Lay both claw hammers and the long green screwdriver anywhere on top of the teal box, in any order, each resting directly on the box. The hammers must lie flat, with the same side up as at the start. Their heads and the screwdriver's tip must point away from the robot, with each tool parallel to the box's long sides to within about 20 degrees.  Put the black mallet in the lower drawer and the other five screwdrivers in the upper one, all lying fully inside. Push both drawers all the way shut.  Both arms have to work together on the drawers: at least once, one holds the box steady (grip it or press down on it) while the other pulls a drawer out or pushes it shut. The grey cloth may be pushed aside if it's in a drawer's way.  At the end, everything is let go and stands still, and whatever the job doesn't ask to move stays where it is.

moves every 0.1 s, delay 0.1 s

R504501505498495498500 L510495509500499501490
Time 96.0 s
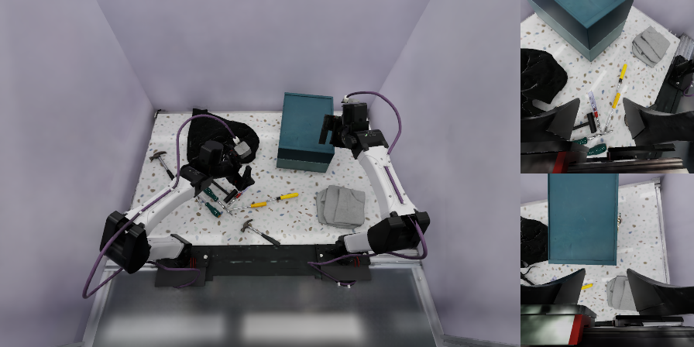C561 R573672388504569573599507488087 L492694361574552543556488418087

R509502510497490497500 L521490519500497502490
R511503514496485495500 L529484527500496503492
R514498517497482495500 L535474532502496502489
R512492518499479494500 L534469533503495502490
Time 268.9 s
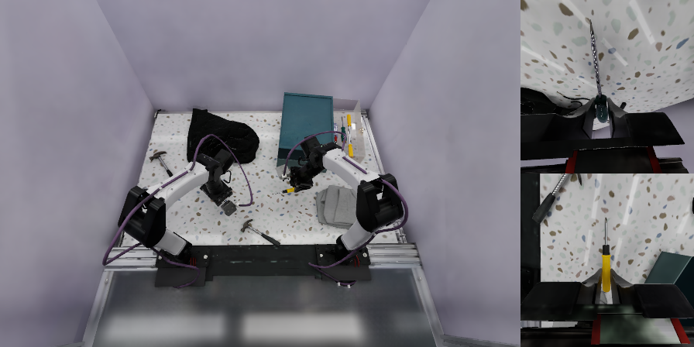C561 R534715354446583487478501598017 L455718352500600502427501431022

R497497501
R498499500
hold
hold
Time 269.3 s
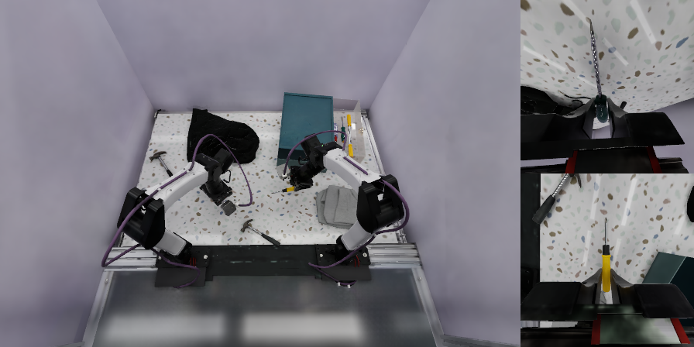C561 R534714354445582488478500598017 L455718352500600502427501432022

hold
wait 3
R506488504499507498490 L515498500500493500490
R513475508497513495490 L529495499500486500490
R514473509497514495490 L529495498499484500490
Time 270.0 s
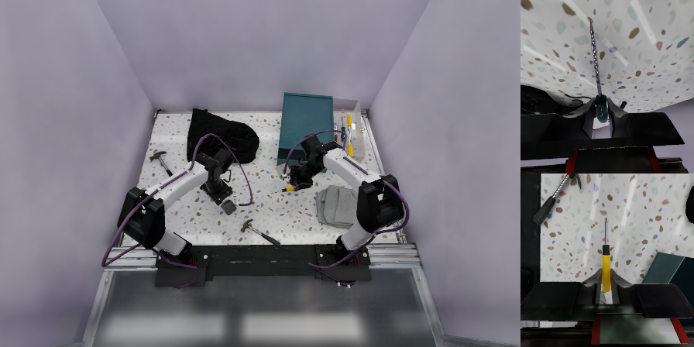C561 R534712355444582488480500598017 L457717353500600502428502431022

R519468510496518493490 L534496494498480501490
R524471506494521491490 L532496492498475501490
R523479503493519490490 L527496492498477501490
R525477506493521490490 L530496491498476501490
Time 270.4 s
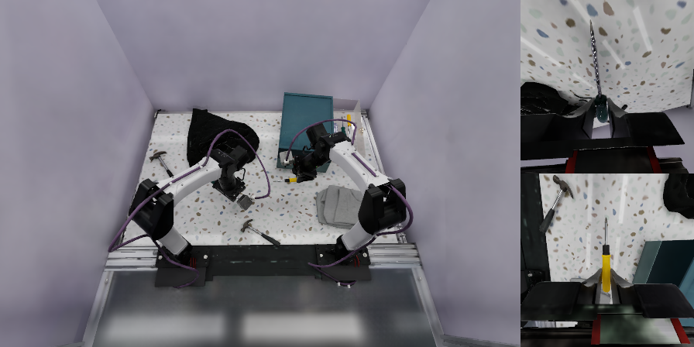C561 R537700360444583497497502600017 L471714353502600503440504420022

R527477508493523490490 L530495491497473502490
R524482507493520491490 L526496492497477502490
R526483511493522491490 L530496491497476502490
R527486512492523491490 L530496489497474502490
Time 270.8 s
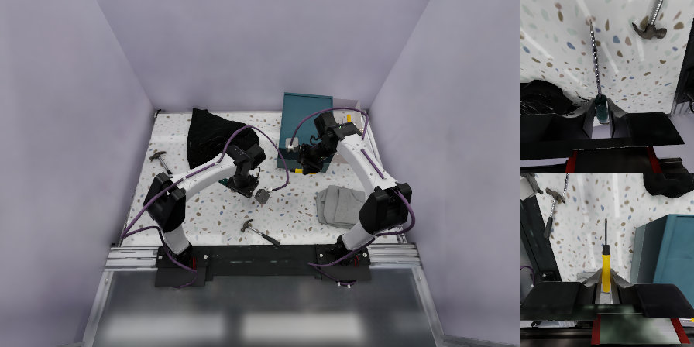C561 R542691364447585505514504599017 L481712353502600503455504411022

R524491511493520492490 L526496491498477502490
R526492517492522492490 L516499491498464502490
R528494520491525492490 L502502491497451502490
R531492528492528493490 L495502493496439502490
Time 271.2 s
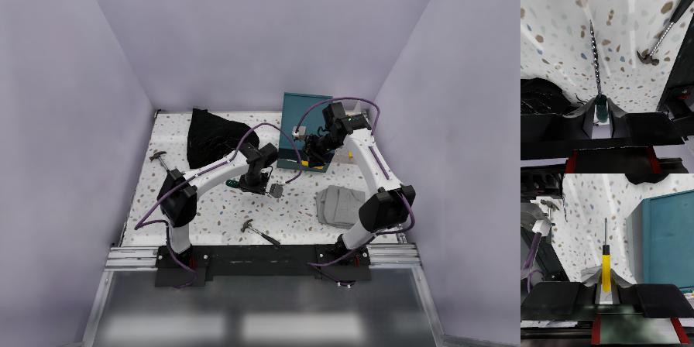C561 R547684368450586511530505595017 L489711352502600503475503403022

R533493532493530494490 L495503494496433501490
R533496533494531495490 L494503495496429501490
R533499535494531496490 L495503496497428501490
R533503539495531497490 L497503495497428500490
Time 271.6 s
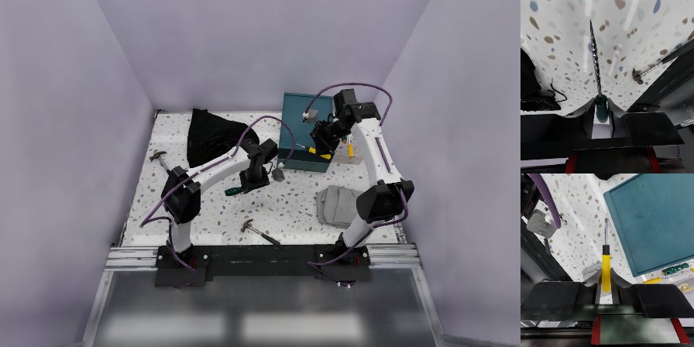C561 R556677379456587523557507582017 L488711351501600501539501408022

R533505542496531498490 L499503495497428500490
R525508532496524498490 L499503496497446501490
R524510534498523499490 L500503496497447501490
R525509539500524500490 L500503496497445501490
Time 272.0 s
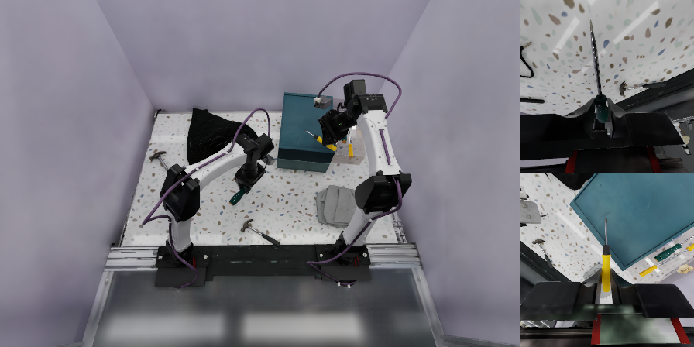C561 R562676388460587530573510568017 L488710350502600501579499438022

R523508538501521499490 L500503496497453501490
R526509544503523500490 L498503497497450501490
R527510547503524500490 L497504496497446500490
R523509541503520500490 L496504495497454501490
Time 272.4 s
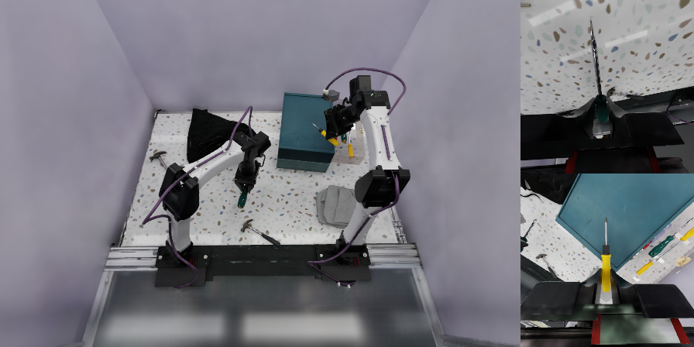C561 R567676395464586536584513553017 L489711350502600501597498477022

R525508544504521500490 L510499494498461501490
R525509543505521501490 L527492495500469500490
R525508543505521501490 L536489495501474499490
R527508547506522502490 L544490495500475500490
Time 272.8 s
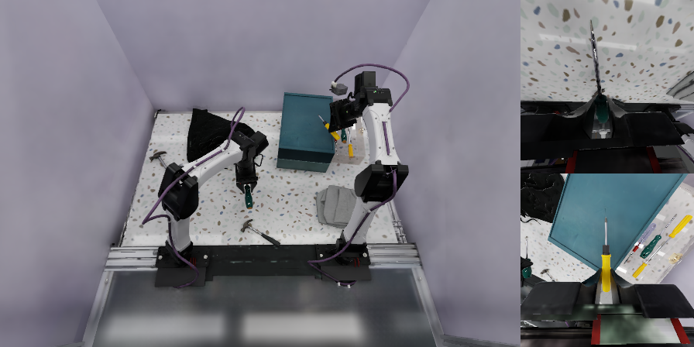C561 R572676404467584544591515539017 L493710350502600500599498513022

R528508549506522503490 L544495492498475502490
R527508547506521503490 L539498492496476503490
R528508548506522503490 L538497492496476503490
R529507548506522504490 L538495492497475503490
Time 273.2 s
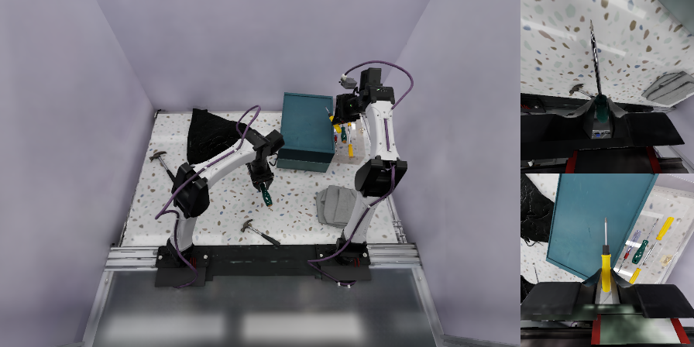C561 R579677415471580553595520522017 L509706351504600502594495533022

R528506547506522504490 L536495492497476503490
R530508550506523505490 L523499492497482503490
R532510552506524506490 L508503492497487504490
R528510546505521505490 L497505494497492505490
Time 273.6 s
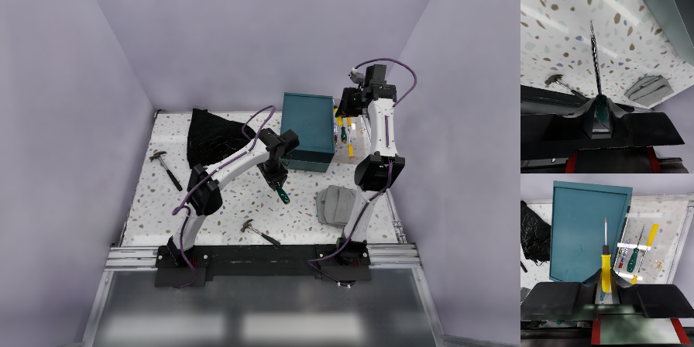C561 R585677426475576561596527506017 L520704350505600502588494547022

R525524540504518504490 L496504496498494504490
R522536534503516503490 L497504497499496503490
R519537529503513501490 L498504498499496503490
R517540524502510499490 L498504499499497502490
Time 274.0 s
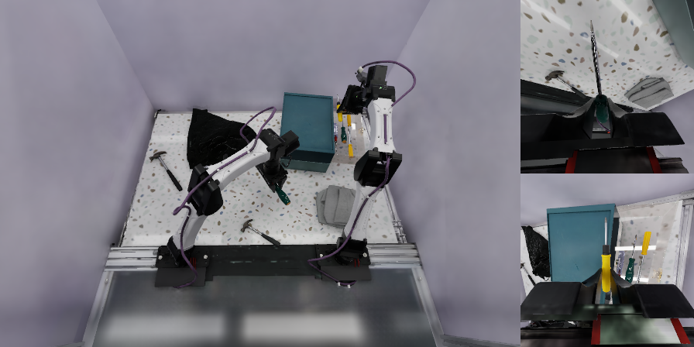C561 R588686433477575562594533494017 L519704349503600501586497551022

R515531523503508497490 L498504499
R514531521502506497490 L499503499
R513525517502506496490 L499502499
R513530515500505496490 L499502499
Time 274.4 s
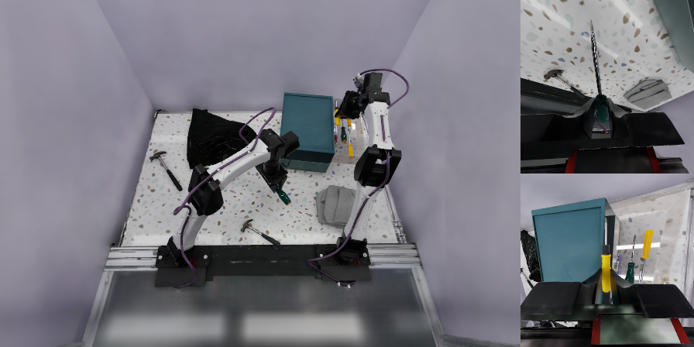C561 R589690436478574563594534493017 L519704349503600500585497552022

R512536513497505497490 L499502499
R512535512497505497490 L499502499
R512534512497504497490 L500502498
R511534511497504496490 L500502499
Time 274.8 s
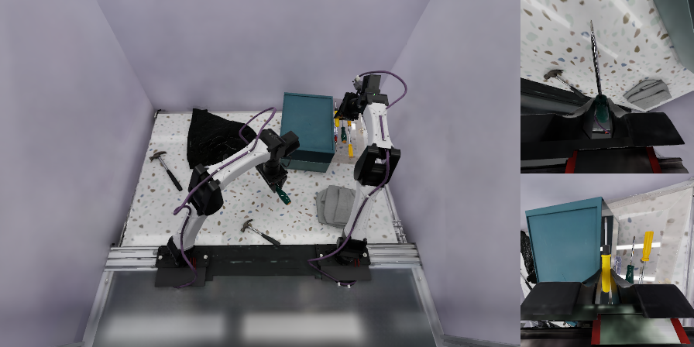C561 R590695436478576562594534492017 L519704349503600500585497552022

R511531511498504496490 L499502499
R511528510498504496490 L499502499
R511527510498504496490
R510529510498504496490
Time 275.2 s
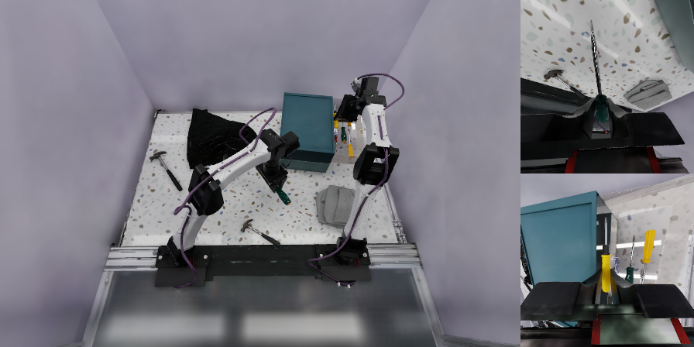C561 R590698437478577560593534491017 L519705349502600500585498552022

R510527509498504496490
R510522509499504496490
R510520509500504496490
R510519509500504496490
